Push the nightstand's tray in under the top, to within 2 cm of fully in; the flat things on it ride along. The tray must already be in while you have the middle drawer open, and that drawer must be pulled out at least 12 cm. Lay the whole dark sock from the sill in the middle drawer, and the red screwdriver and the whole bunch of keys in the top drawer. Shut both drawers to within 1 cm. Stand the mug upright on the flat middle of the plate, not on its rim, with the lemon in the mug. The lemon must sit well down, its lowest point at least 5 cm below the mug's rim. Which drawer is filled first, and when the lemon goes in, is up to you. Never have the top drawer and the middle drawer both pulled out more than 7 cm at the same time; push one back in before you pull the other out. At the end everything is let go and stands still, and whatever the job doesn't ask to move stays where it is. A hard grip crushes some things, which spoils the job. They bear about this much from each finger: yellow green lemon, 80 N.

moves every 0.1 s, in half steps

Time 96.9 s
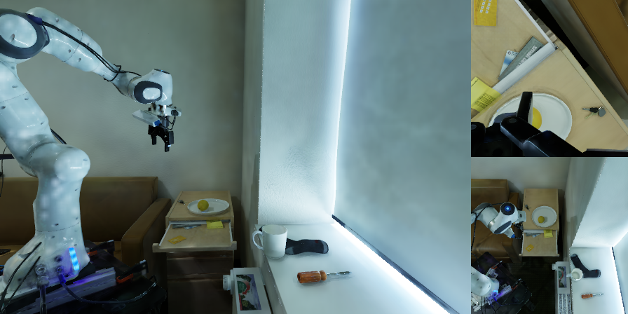C508 R410527525483594531420469551089e359447405

R512522524497488495500
R524544548494478490500
R545578587490460485500
R564604621485448479500
R576622647482442476500
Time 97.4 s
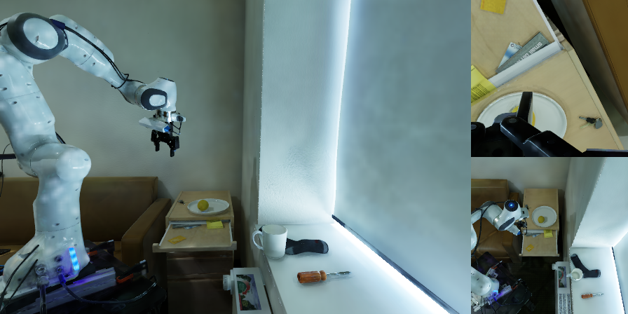C508 R414537533486596525410477536089e365446416

R584632662482442476500
R585634666483444479500
R584630664485448479500
R585622660487452480500
R583618658488454482500
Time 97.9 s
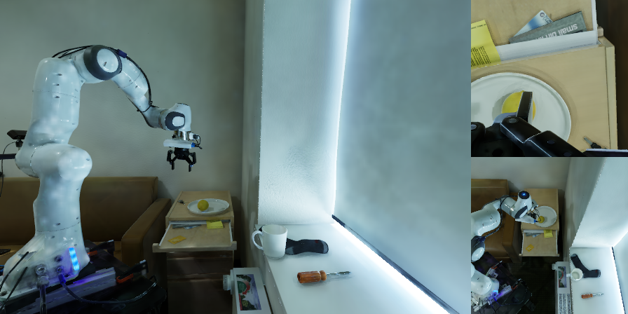C508 R427563559492599511401492507089e381453453

R581614659490460483500
R583614660492464485500
R581616659493468488500
R579618657493470488500
R571602636492476490500
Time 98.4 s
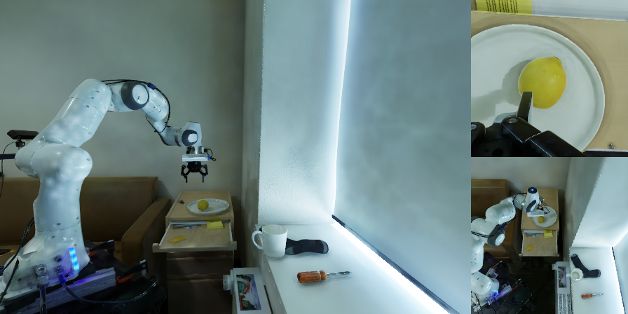C508 R440585585499600506401500487089e392474479

R561584618494480492500
R542548580495486495500
R527518551497490497500
R518494526499494498500
R511482511
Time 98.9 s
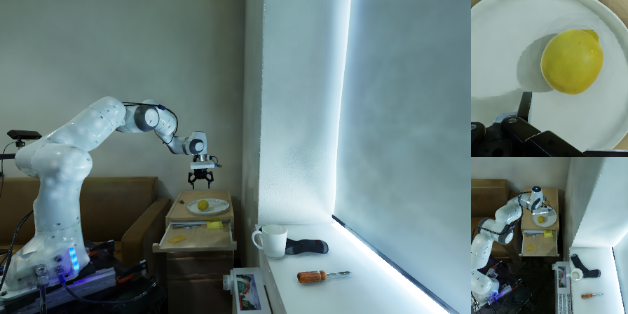C508 R445596597501600504402502481089e396492490

R509480505
R508486502
R506490500
R504496499
hold
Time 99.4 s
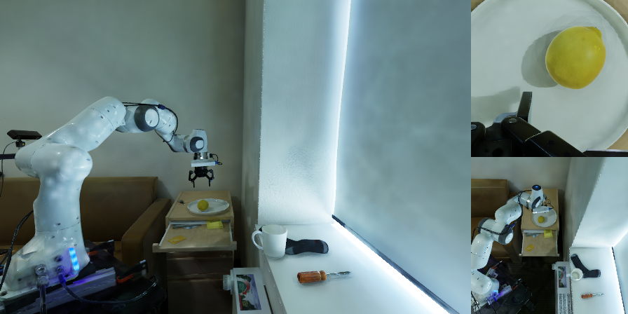C508 R446593597502600503402502479089e396493490

R502504499
R500504500
R500504500
hold
hold
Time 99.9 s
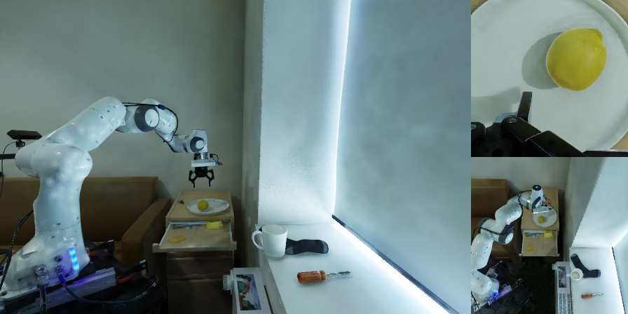C508 R446593597502600503402502479089e397493490

hold
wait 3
R499518502500518500500
R502536501500534500500
R502556501501554502500
R506570502502566501500
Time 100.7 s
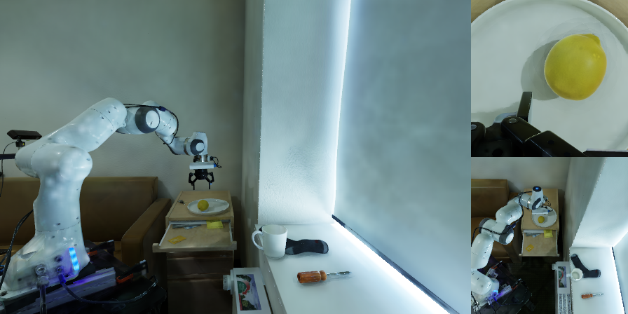C508 R446598596501600502400501494089e397495491

R505576505504568501500
R504576509504564501500
R501566513504548499500
R500554515504534499500
R500546515504522499500
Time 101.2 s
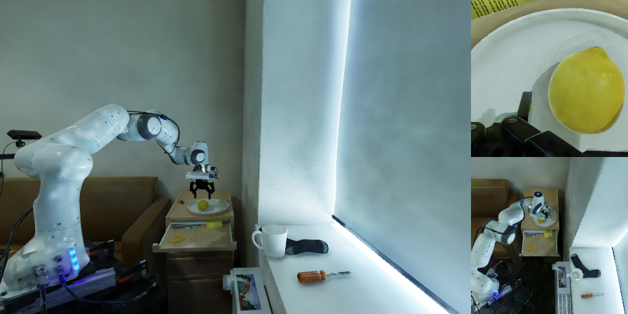C508 R447612595501600501403500523089e397502494

R500542515504516499500
R502540515504512499500
R502542515505510497500
R502530515505510497500
R503518513502510499500
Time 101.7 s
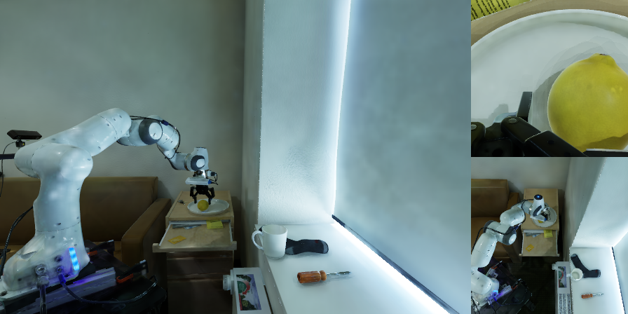C508 R447619595501600502403500525089e398506495

R501506513502510499500
R501498513502508499500
R499496510502508499460
R498496508502508499460
R498498506502506499460
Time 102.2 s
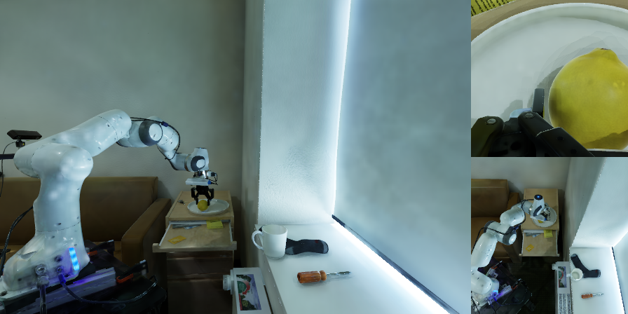C508 R447620597501600502404501527070e397508496

R497500503501504498460
R499500502501502498460
R501500502502502501460
R502500501502500501460
hold
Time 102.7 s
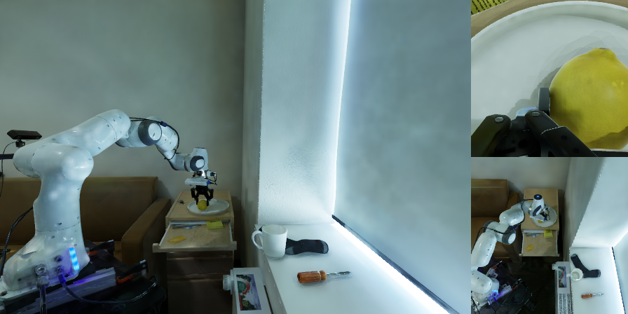C508 R447620597502600503404501529067e396508496

hold
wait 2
R501472496
R499446496
R498408493
R496378491
